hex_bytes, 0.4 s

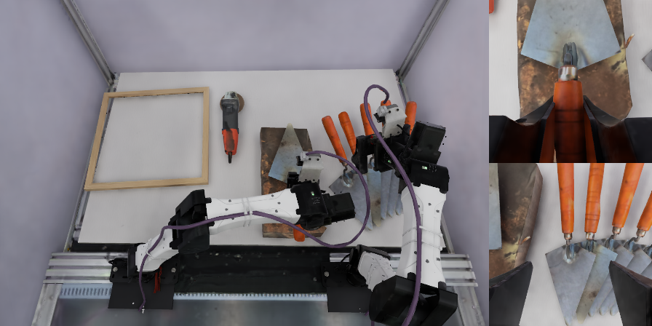R 316 751 419, -23 62 75, 96 1 28, 88. L 115 824 343, -5 60 80, 99 10 -2, 27. Camera 964, -3 88 47, 100 3 0

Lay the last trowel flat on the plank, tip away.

80080080080080080000674083286D7FF73F803FFF
